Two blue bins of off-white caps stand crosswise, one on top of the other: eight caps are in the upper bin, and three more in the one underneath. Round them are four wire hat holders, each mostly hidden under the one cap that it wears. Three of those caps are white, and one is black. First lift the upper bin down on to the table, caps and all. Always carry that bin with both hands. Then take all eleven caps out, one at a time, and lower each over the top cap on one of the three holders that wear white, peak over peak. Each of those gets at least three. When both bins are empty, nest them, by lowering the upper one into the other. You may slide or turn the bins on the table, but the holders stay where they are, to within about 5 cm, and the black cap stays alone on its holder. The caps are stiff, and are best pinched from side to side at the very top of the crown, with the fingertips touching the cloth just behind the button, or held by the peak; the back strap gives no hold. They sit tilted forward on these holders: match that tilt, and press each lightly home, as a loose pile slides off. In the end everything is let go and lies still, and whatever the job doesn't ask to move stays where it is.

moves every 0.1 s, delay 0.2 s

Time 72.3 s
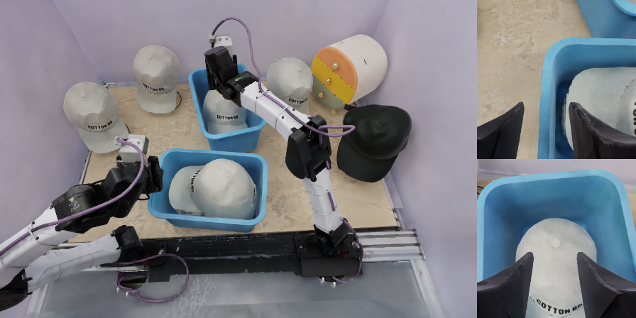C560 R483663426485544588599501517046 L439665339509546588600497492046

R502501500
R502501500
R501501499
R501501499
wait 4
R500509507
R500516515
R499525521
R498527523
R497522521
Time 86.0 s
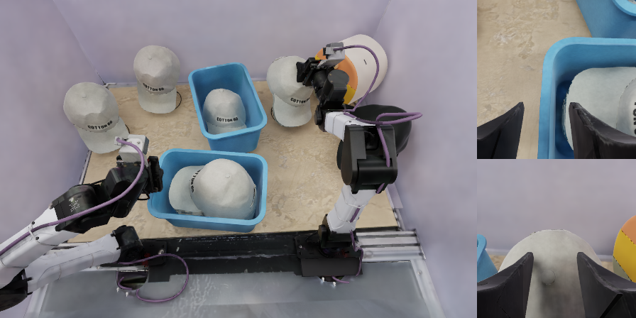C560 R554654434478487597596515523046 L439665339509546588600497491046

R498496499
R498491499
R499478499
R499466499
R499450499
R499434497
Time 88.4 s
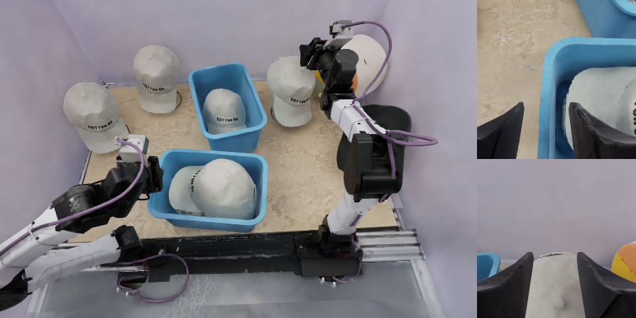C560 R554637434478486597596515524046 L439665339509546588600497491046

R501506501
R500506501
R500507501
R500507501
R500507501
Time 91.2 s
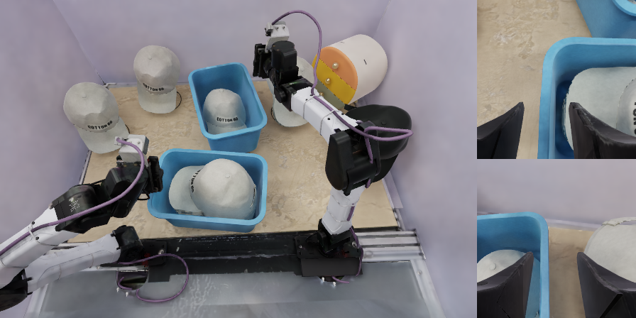C560 R515651432476521595597508523046 L439665339509546588600497491046

R469515498491505494500
R468515498491505495500
R468517498491505496500
R470517498492505496500
R471520499492505497500
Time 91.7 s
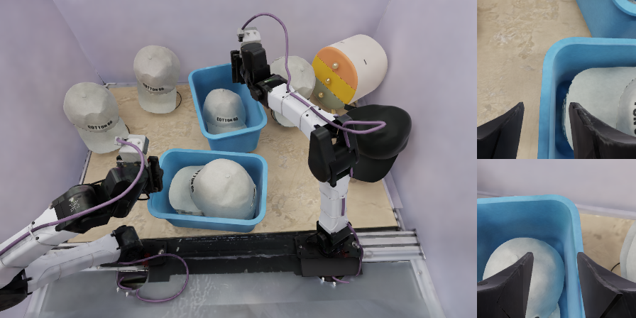C560 R499659432479533592598503522046 L439665339509546588600497491046

R472522500492504497500
R475520501493504497500
R481524504494504497500
R488525506495504497500
R493524508497504498500
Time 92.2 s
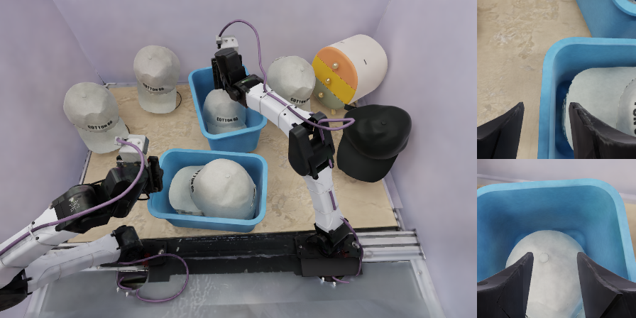C560 R484670432481542589598501520046 L439665339509546588600497491046

R497515507498504499500
R499509506500503499500
R500501507502503500500
R500499507502502501500
R500498508503502501500
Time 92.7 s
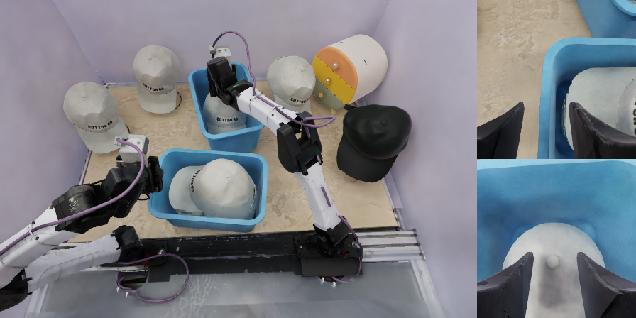C560 R482681434484547586598500519046 L439665339509546588600497491046

R500499509503502501500
R500498509503502501500
R501500509503502501500
R501502509
R501502507
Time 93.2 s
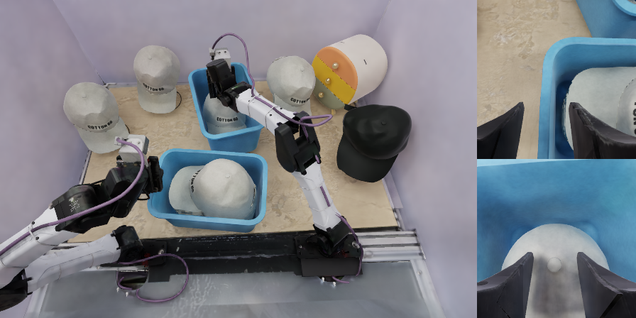C560 R481683435484547587598500519046 L439665339509546588600497491046

R501501505
R502499504
R503499503
R503498503
R503498503
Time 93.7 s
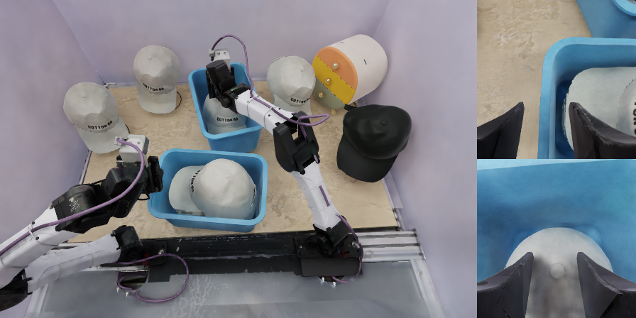C560 R480684436483545587598501519046 L439665339509546588600497491046

R503498503
R503498502
R503497501
R503497501
R503497501
R502498500
hold
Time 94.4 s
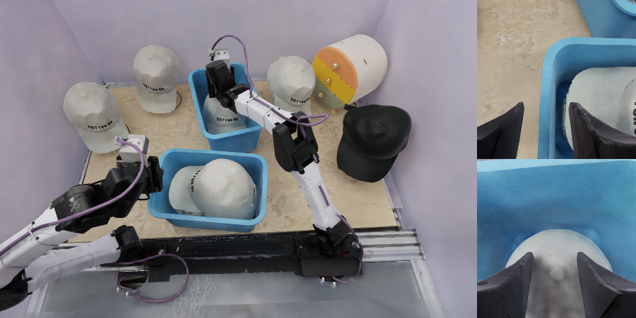C560 R480684437484545588598501517046 L439665339509546588600497491046

hold
hold
R501499500500500500460
R500499500500500500460
R501499500500500500467
R497501498499498500485
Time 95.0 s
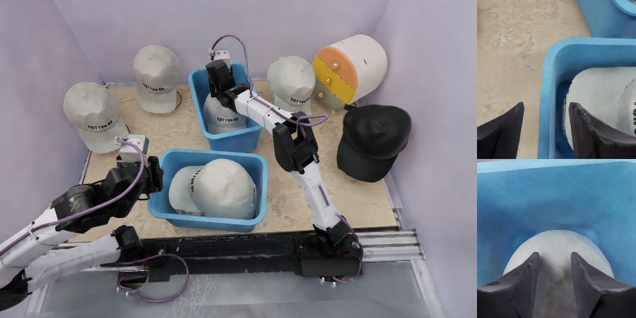C560 R481684437486544588599500516016 L439665339509546588600497491046

R498501498499498500485
R498501499499498500485
R498495500
R497491501
R498478501
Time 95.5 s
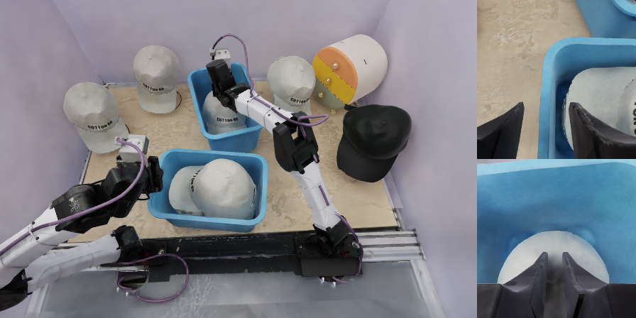C560 R481684437485545588599500516016 L439665339509546588600497491046

R498467502501498500490
R500456498503498501490
R501449495505498501490
R503443489509498501490
R504429484513498502490
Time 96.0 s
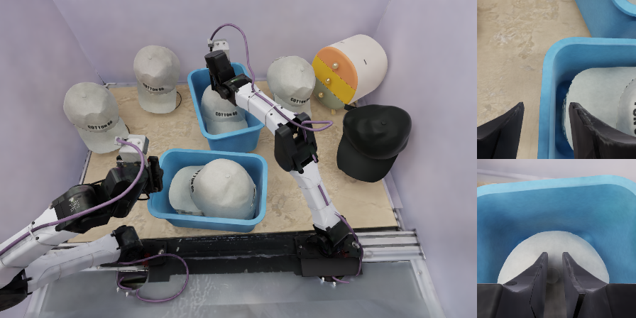C560 R480675437483545588598500519016 L439665339509546588600497491046

R505410477520499505490
R505415482519500506490
R502429489517500506490
R501428489519501506490
R503431481521501505490
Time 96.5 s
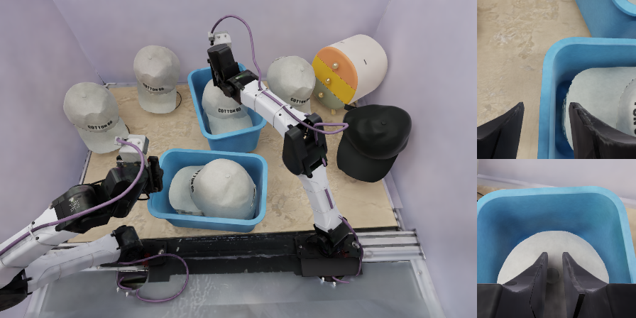C560 R483662432481539590598498521016 L439665339509546588600497491046

R505421472524501505490
R503421476523501507490
R502425485520501508490
R505425483521502509490
R507429476522502507490
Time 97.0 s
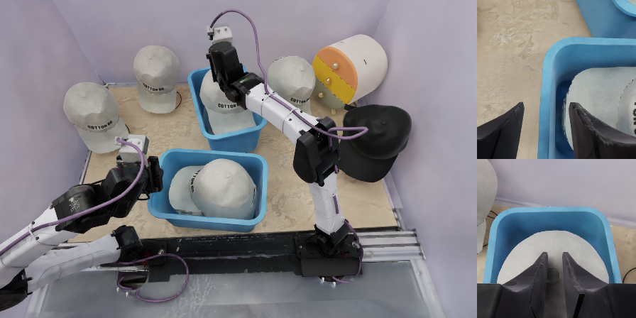C560 R483648426479525594597497523016 L439665339509546588600497491046

R508422465525501507490
R506426469523500508490
R508414467526500510490
R509431478521501509490
R508452484515502507490
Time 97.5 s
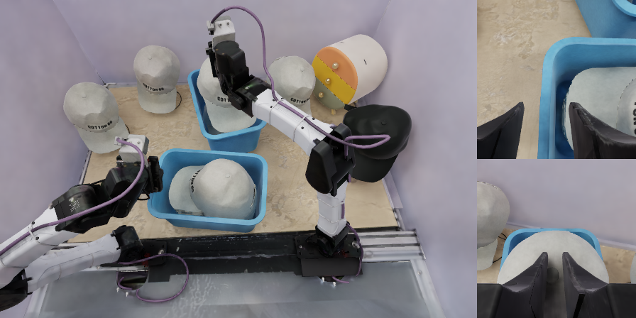C560 R484632419477508597597496523016 L439665339509546588600497491046

R504467489510502505490
R503478492507501504490
R502481492506501504490
R501481492506500505490
R502481492505500505490
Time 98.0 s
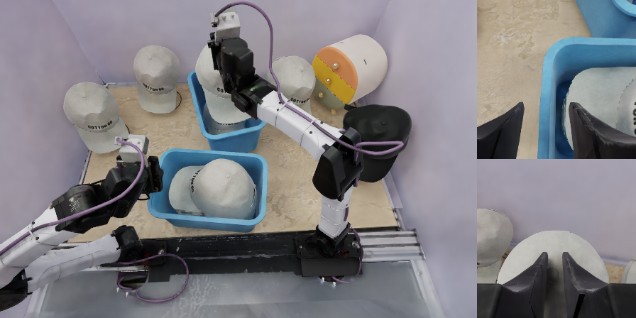C560 R486622416478497597598497522016 L439665339509546588600497491046

R503481493505500504490
R504484495504500503490
R502491498
hold
R497508502
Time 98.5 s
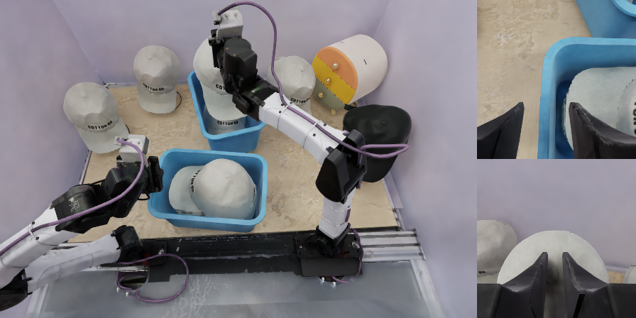C560 R487616414479490597598500522016 L439665339509546588600497491046

R497509502498500498490
R497509503498500498490
R497509502
R497509502
R497509502
R498509503
R498508503
R498508503
R498508503
R499505502
hold
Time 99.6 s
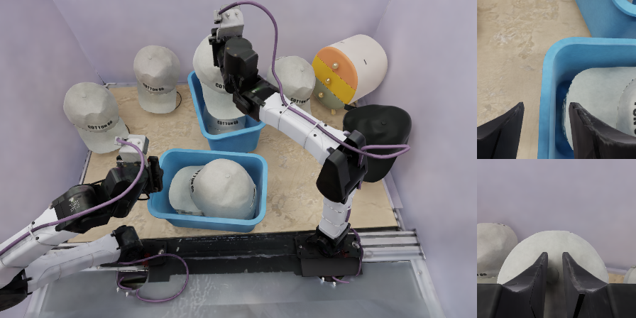C560 R487616414479490597598500522016 L439665339509546588600497491046

R501498500
R501497499
R501497499
R506493499
R511489498500501499490
R525487496500502497490
R538483493500503495490
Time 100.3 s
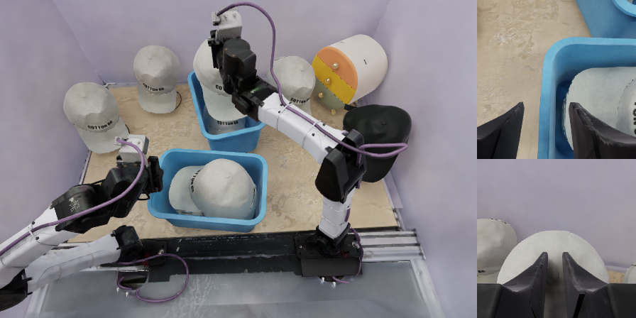C560 R486618414478492597598499522016 L439665339509546588600497491046

R545479492501503496490
R555475490502504496490
R555475489503503496490
R552480488502502495490
R551486490502501496490
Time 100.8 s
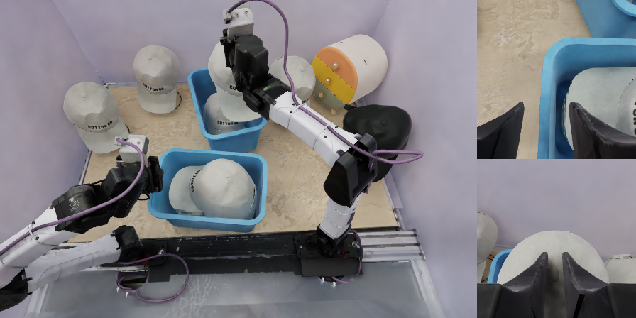C560 R500617414483495598598492516016 L439665339509546588600497491046

R550490491
R550493491
R549492491502498502490
R548491490503496504490
R545490490504495506490
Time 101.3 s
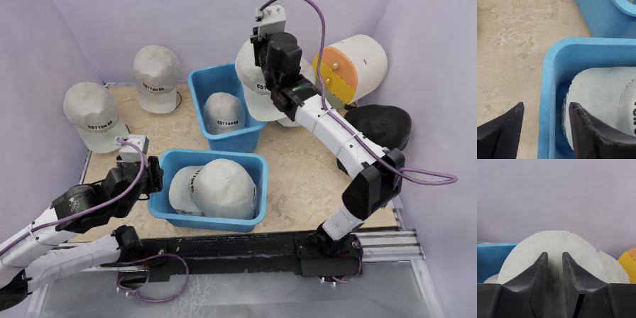C560 R520616413487497599598488512016 L439665339509546588600497491046

R544492490504494509490
R541491491505493511490
R539490491506492513490
R537490493507491514490
R536490494509491515490
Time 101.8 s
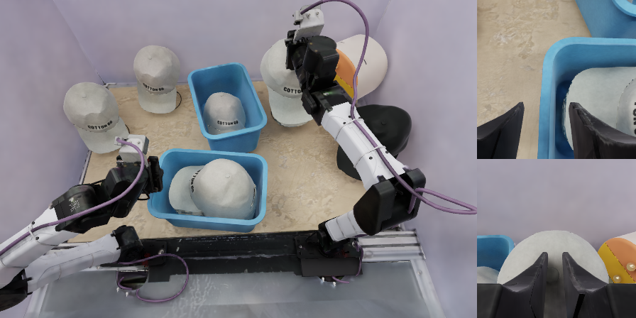C560 R540620413487498599599492513016 L439665339509546588600497491046

R533490495509491515490
R529496498510491515490
R525499501510490514490
R520501503510491512490
R512506509510492510490
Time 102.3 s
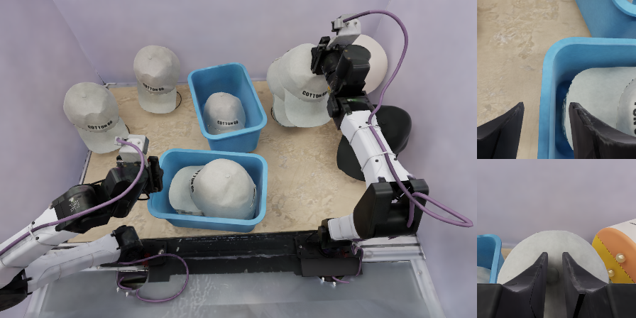C560 R557627414484495599599506516016 L439665339509546588600497491046

R504514516509493508490
R500519517507494506490
R497522520506496505490
R495517520507498504490
R495506516508499503490
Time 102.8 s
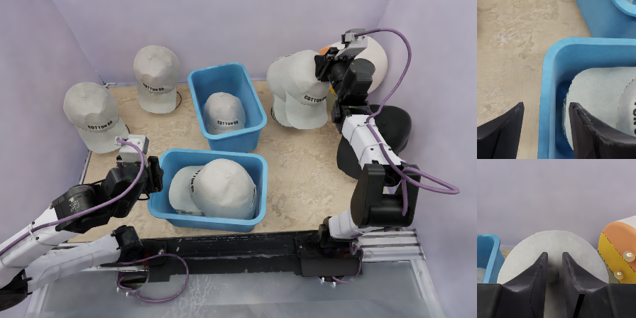C560 R559638420479493598597513522016 L439665339509546588600497491046

R494510515506499503490
R493510513505500503490
R493512513504500503490
R494510511504501503490
R497508509504501502490
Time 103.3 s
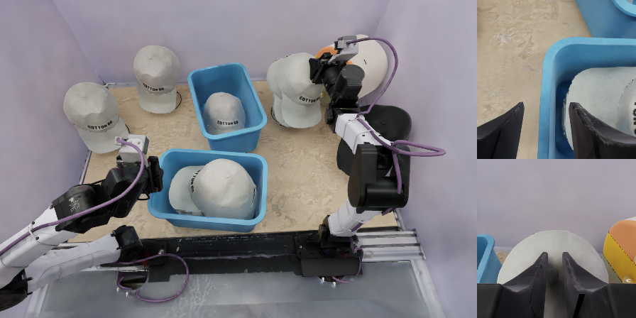C560 R558644426478489597596513523016 L439665339509546588600497491046

R499506507503501502490
R499505506503501502490
R499505505502501502490
R499506505502501502490
R498507505
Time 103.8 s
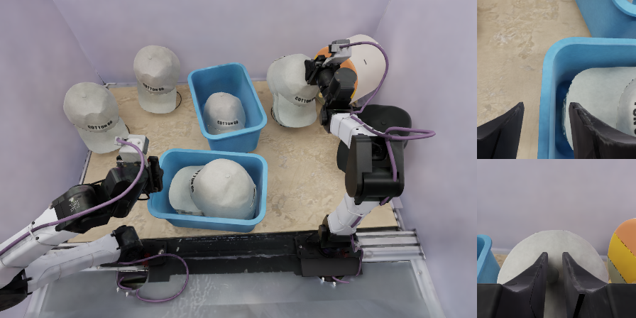C560 R556648429478487597596513524016 L439665339509546588600497491046

R499507505
R499506503
R500503502
R501502501
hold
